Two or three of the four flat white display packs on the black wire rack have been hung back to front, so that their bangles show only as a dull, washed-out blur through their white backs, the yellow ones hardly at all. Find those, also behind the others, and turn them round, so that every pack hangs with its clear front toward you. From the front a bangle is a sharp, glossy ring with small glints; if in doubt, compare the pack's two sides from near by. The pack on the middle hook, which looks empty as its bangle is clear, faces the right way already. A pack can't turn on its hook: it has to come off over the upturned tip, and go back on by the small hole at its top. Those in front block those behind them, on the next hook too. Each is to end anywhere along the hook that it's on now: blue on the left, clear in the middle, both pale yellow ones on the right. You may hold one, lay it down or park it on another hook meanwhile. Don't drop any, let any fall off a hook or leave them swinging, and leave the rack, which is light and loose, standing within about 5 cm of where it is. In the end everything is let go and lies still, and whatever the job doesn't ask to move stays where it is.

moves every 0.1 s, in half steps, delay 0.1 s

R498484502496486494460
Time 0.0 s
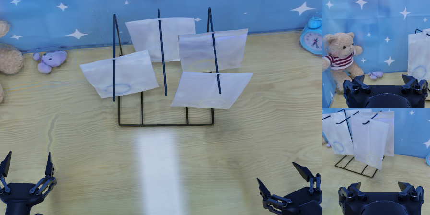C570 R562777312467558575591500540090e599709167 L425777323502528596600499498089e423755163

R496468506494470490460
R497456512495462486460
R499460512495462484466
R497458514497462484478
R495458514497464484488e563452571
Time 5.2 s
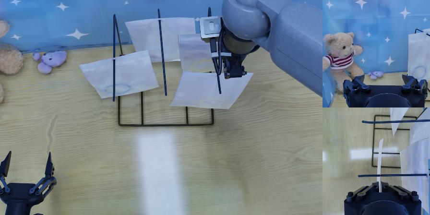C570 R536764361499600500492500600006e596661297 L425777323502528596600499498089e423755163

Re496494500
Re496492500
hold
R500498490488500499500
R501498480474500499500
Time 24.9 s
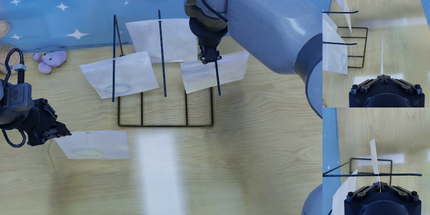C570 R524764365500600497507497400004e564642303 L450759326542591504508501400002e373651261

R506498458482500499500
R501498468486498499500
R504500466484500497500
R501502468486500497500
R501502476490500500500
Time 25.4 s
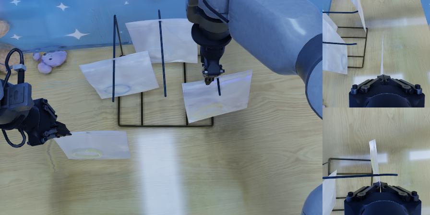C570 R525764356501599483507483402004e564642303 L450759326542591504508501400002e373651261

R503502482492500500500
R503500486490500500500
R503500486488500499500
R501500488488500497500
R501500488490500498500e478506509
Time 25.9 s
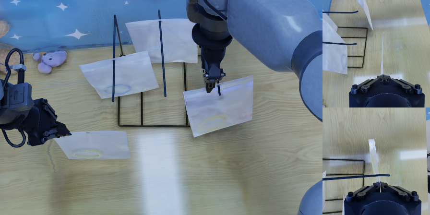C570 R525764351502596474507474404004e562644304 L450759326542591504508501400002e373651261

R498500490490498500500
R502498492492498498500
R502502498496500498496
hold
hold
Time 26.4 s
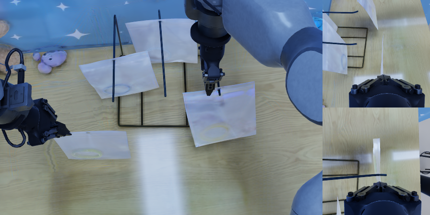C570 R525763349503595468507468406002e559645306 L450759326542591504508501400002e373651261

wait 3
R502498500
R502494500
R502494496
R500494494
R500494492
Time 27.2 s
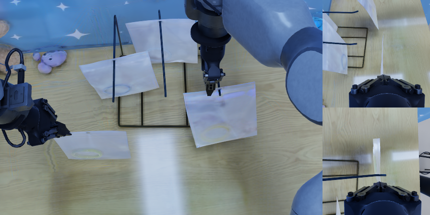C570 R526763349503594467507467406002e559645306 L450759326542591504508501400002e373651261

R500494492
R500492490
R501492488
R501492488
R501492486
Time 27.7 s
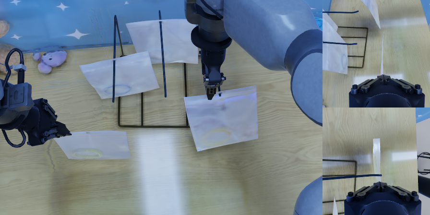C570 R526762346503594467507467406002e560643305 L450759326542591504508501400002e373651261

R500492492
R500492492e496486490
R500494492e496484490
R500492490
R499492488
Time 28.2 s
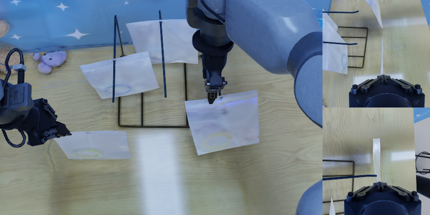C570 R526761343503594467507467406002e560641303 L450759326542591504508501400002e373651261

R498492492
R498494498
R500496502
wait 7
R505500484510510500498
R509502468520520499498
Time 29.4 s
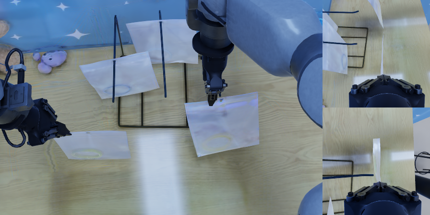C570 R526761342503595469506469405002e562638301 L450759326542591504508501400002e373651261

R514496453520524499498
R512494450520524499498
R512496452522522499498e527446433
R512496450522522499498e513442431
R520496453522522495498
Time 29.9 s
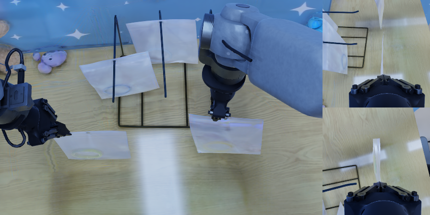C570 R529761332499600491482491402002e573628286 L450759326542591504508501400002e373651261

R516498453522522497498
R507498468512560499498e498468458
R501498482502596500498e447460474
R510498502500614496498
R512498501498622496498e377448477
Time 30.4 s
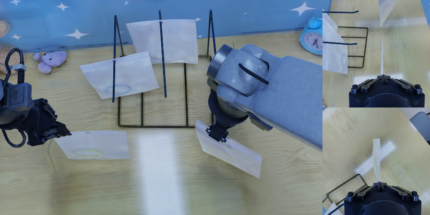C570 R529761326498600500434498425002e570619276 L450759326542591504508501400002e373651261

R512498499498632494498e369452476
R516498505500640492498e371462476
R516498503500648494498e381472479
R516500501498654494498e397480481
R516500499496660494498e421486484
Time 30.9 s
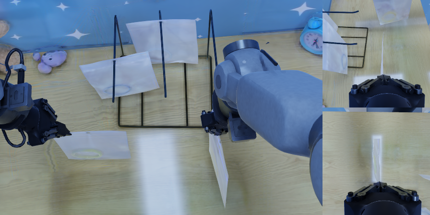C570 R529761327497600500400497494002e554613273 L450759326542591504508501400002e373651261

R514500495496664496498e450492490
R511500488494666498498e484496493
R509500482494664500498
R508500496484620495498
R515500519476572493498e547536558
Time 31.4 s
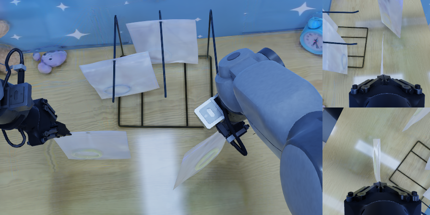C570 R532761327500600497459503591002e547613274 L450759326542591504508501400002e373651261

R514502549478532493498e571550577
R500506550478524499498
R502506546480522499498
R506506540484518497498e531552557
R509506532486516495498e542548548
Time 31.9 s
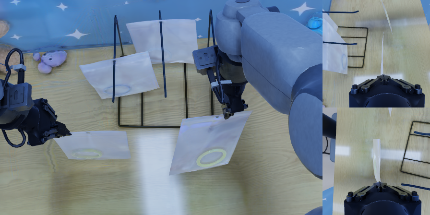C570 R536760337504598479482522596002e553622287 L450759326542591504508501400002e373651261

R497506520492508502498
R497506516494506500498
R501502514494506498498
R501504516494508498498e515526523
R501504514494506500498e521526521
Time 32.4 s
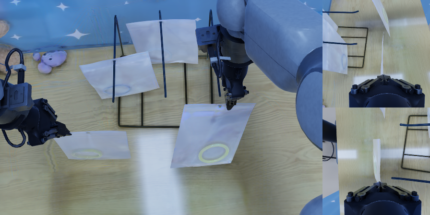C570 R536761341503596473488528595002e557629294 L450759326542591504508501400002e373651261

R499504512494506502498
R501502514494506500498
R501502512494506498498
R502504508
R500504502e508508506
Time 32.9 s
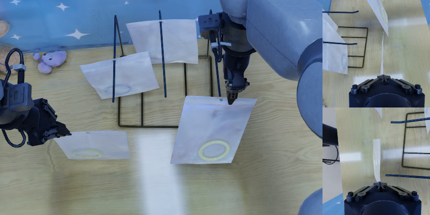C570 R537761344501595468493532594002e559633298 L450759326542591504508501400002e373651261

Re510506502
hold
hold
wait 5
R500500506
R497500512
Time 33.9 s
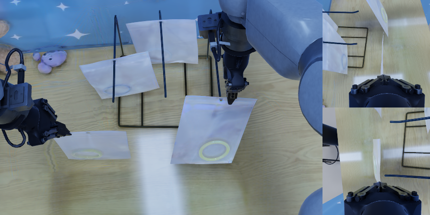C570 R537761344502594467494533594002e559635299 L450759326542591504508501400002e373651261

R497502516
R497504514
R499506512
R499506512
R500504508e508510506
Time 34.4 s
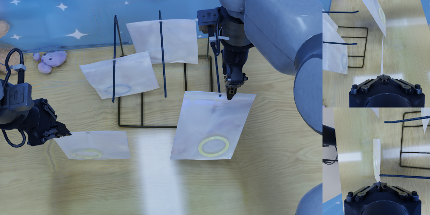C570 R537762347502594467494533594002e559637301 L450759326542591504508501400002e373651261

R498502510e510510506
R498502510
R499504514
R500504508
R500502504
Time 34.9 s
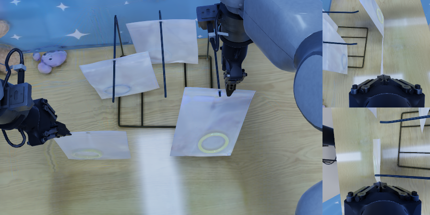C570 R537763349502594467494533594002e559639302 L450759326542591504508501400002e373651261

hold
hold
hold
R498504510514504501514
R497508518526510501505
R497500518528514501500
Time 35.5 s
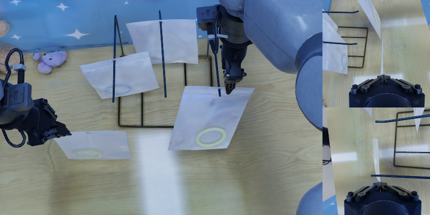C570 R536764352501597477497523597009e561637300 L450759326542591504508501400002e373651261

R499496522528514501500
R498494536530512501500
R496494550530512501500
R496494556518508501500
R496496554
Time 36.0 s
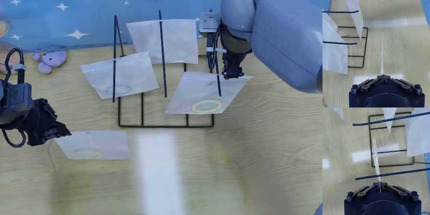C570 R536764362499600500507500600004e565633295 L450759326542591504508501400002e373651261

R496500548
R496502538
R499502522
R499500514
R500500506
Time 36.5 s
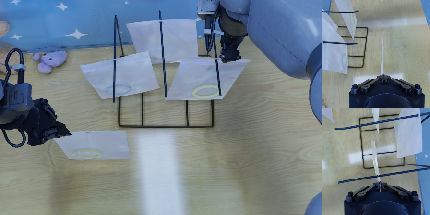C570 R535763370499600500507500600004e563635298 L450759326542591504508501400002e373651261

Le506492500
Le506492500
hold
hold
hold
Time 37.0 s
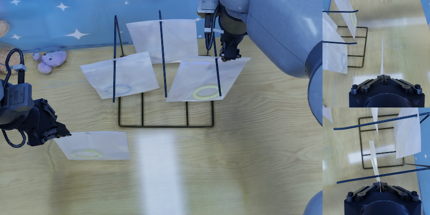C570 R535763371499600500507500600004e563636299 L450759326542591504508501400002e373650261

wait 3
R500498500500500500509
R500496500500500500509
R500478500500500500520
R500462500500500500516
R502448504502500500510 L530500499496500496499
R502444504 L560502497494500494499
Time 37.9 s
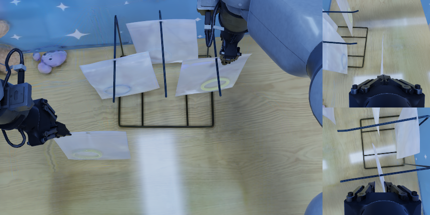C570 R535759370499600499507501600025e563634297 L451759326542591504508500400002e374650262

R502444504 L574504495492500494499
R524454501500500498540 L574504497490500492499
R548462496500500498540 L572502499492500492499
R560468493502502500540 L570502501492498494499
R565476489502504500534 L574502501492500494499
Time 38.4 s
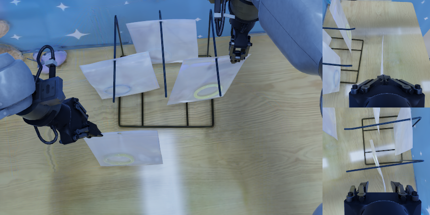C570 R540748370500600500506500600061e565630292 L469759325548588498508493401002e381652271

R567484485500502500522 L574504503492500492499
R569490485500502502511e549500476 L572504503492500492499
R569492487e553502476 L572504505490498494499
R569494485 L574502507490498494499
R567496485 L574502509492500494499
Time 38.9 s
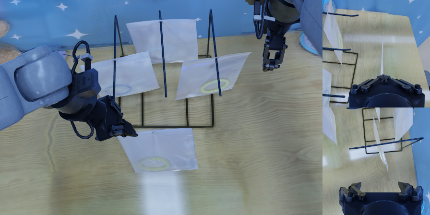C570 R557745367499600500507500600088e576628286 L489760326554583491508484402002e391656283

R569498485 L572504511492500492499
R569498485 L573502513492498492499
R569498485 L571504515492498492499
R542498490e537510486 L571502521492500492499
R516498495e524510493 L567502529490498494499e553526534
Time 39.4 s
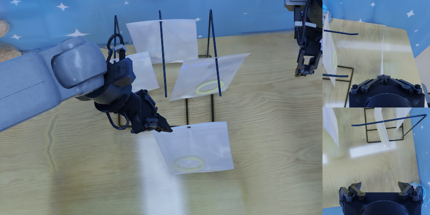C570 R573745363500600500507500600088e583629281 L507761329560579486507477403002e401661292

L561500531492498494499
L539500522496500496499
L523500523496500496499
L519498527496498496499
L519500529496498496499
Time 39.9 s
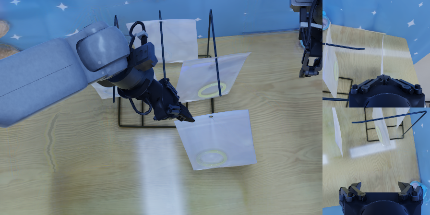C570 R573745363499600500507500600088e585629281 L516761335563576483507472404002e410666297

L515500523496500496499
L511500521
L509500516498500498499
L509500512
Re508506500 L508500510498500498499e504520506
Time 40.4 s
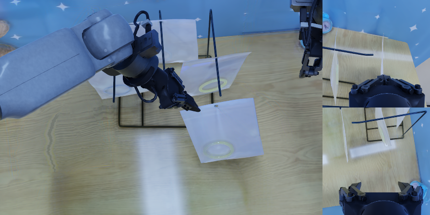C570 R573745363499600500507500600088e586629280 L519761340565574481507470405002e414669299

Re510508500 L508498508e502520506
L508498508496500498499
L506500508
L502502504
hold
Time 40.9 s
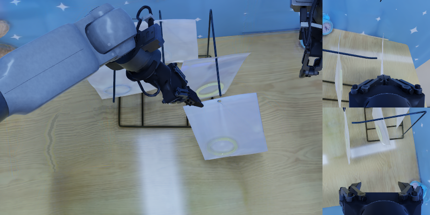C570 R573745363499600500507500600088e587630280 L521761343565573480507469405002e416672301

hold
hold
hold
hold
hold
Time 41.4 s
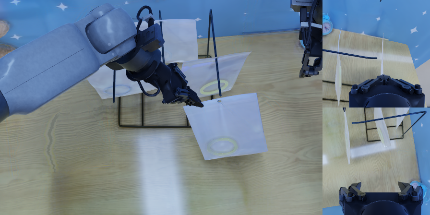C570 R573744363499600500507500600088e587630280 L521761343565573480507468405002e416672301

hold
hold
hold
hold
hold
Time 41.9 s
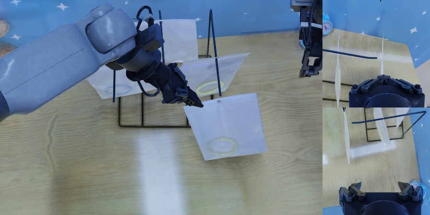C570 R573745363499600500507500600088e587630280 L521761343565573480507468405002e416672301

hold
hold
hold
hold
hold
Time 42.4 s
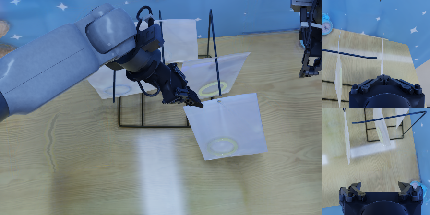C570 R573745363499600500507500600088e587630280 L521761343565573480507468405002e416672301

hold
hold
hold
hold
hold
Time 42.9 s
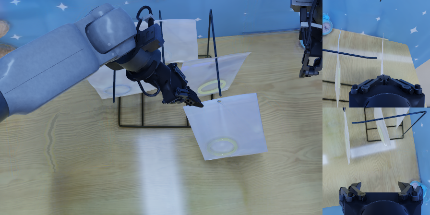C570 R573745363499600500507500600088e587630280 L521761343565573480507468405001e416672301

hold
hold
hold
hold
hold
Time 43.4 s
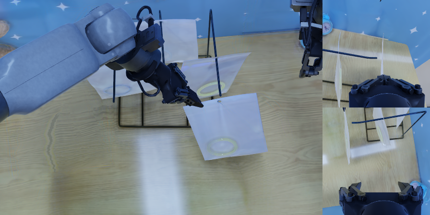C570 R573745363499600500507500600088e587630280 L521761343565573480507468405001e416672301

hold
hold
hold
hold
hold
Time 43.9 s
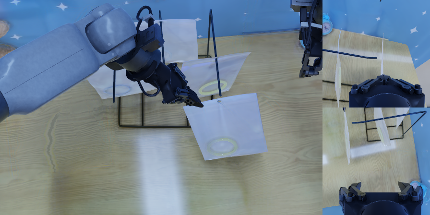C570 R573745363499600500507500600088e587630280 L521761343565573480507468405001e416672301

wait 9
L504498504
L506498506
L506500508
L502502508
L500504510
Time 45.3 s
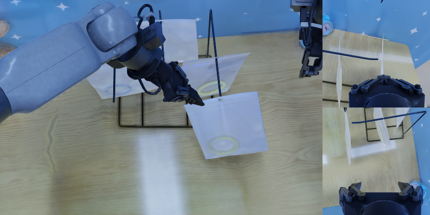C570 R573745363499600500507500600088e587630280 L521761344565573480507468405001e417673301

L499504512
L501506514
L499508514e502518504
L499508514e500520504
L501504514
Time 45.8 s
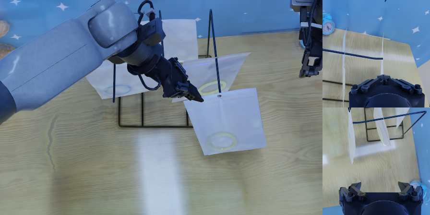C570 R573745363499600500507500600088e587630280 L521762346565573480506468405001e418675302

L501502514
L502502508
hold
hold
hold
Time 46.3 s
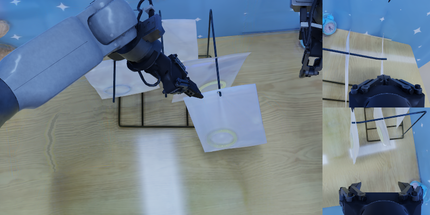C570 R573745363499600500507500600088e587630280 L521762348565573480507468405001e418676302

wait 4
L500504508512494501514
L499508516524488501506
L501500514530488501500
L505494514530490503500
L503494516528490503500
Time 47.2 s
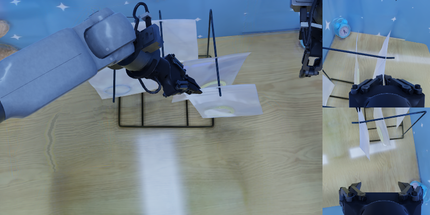C570 R573745363499600500507500600088e587630280 L521764353565576499515485402006e413674300

L501494520528488503500e472496489
L499496514518494503500
L504496502
hold
hold
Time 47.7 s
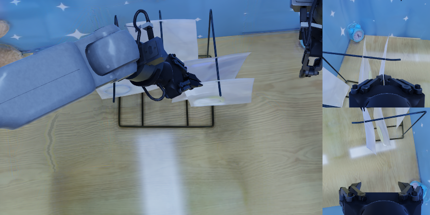C570 R573745363499600500507500600088e587630280 L521764357563576514521501402005e409673299

hold
hold
hold
hold
hold
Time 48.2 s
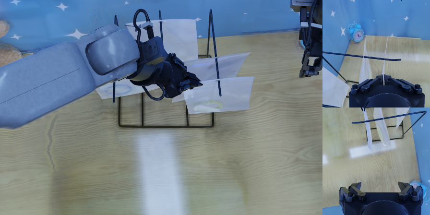C570 R573745363499600500507500600088e587630280 L521763357563576514521501402005e409673299

hold
hold
L498498500500500500509
L496496498500500500509
L482478495500500500520
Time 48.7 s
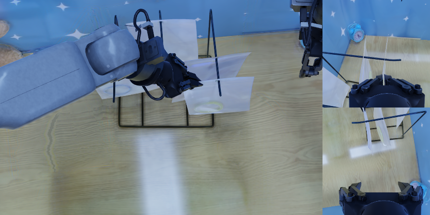C570 R573745363499600500507500600088e587630280 L521763357563576514521501402009e408672298

L468462493500500500516
L452440492500498500511
L443430485
L436446499497502512500
L433470513495504526500
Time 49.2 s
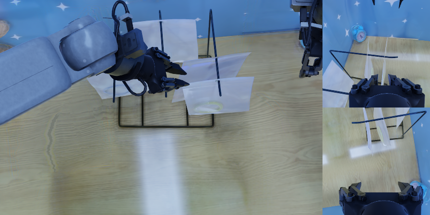C570 R573745363499600500507500600088e587630280 L509750355561578513520500402026e403664293

L445484522497502526500e538440494
L443490527497502524500e542444496
L431498527497504528500
L437498529499500526500
L439498527497500526500
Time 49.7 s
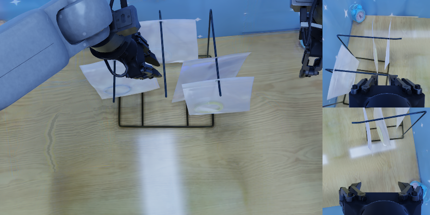C570 R573745363499600500507500600088e587630280 L496748360543590509517501401026e410653292

L433504525495502528500
L439504527497500524500
L439506527497500524500
L439510523497502526500
L443510523497502524500
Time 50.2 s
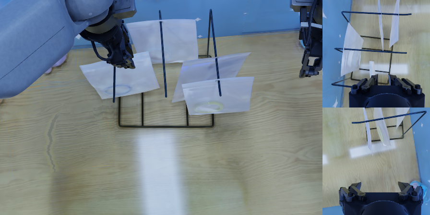C570 R573745363499600500507500600088e587630280 L481750365522597504514501401026e419649293

L465504514499502514500
L473506513499500512500
L472510509497500512500
L471510511497500512500
L474510509498500510500
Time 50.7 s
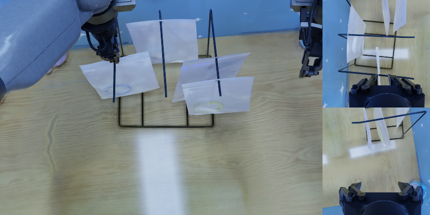C570 R573745363499600500507500600088e587630280 L473751368509600502512501401026e426649294

L482508507500502508500
L484508505500502506500e498514506
L484508503498500506500e498516508
L488508503498498506500
L486506505500500506500
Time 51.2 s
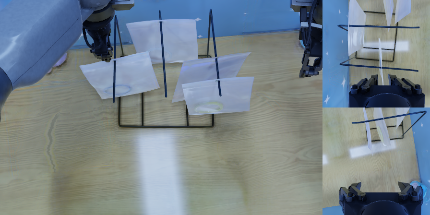C570 R573745363499600500507500600088e587630280 L468753370502600501511501401026e427651296

L490504502
L492504500
L496502500
L496502500
L496502498
L496504498
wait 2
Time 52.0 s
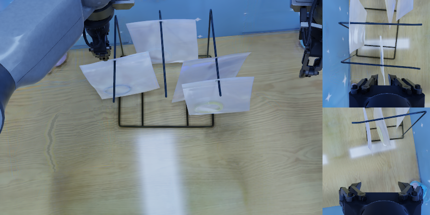C570 R573745363499600500507500600088e587630280 L467753370500600501511501401026e428652296

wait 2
L500530494
L501558488
L501550486
L502540492
L502540502
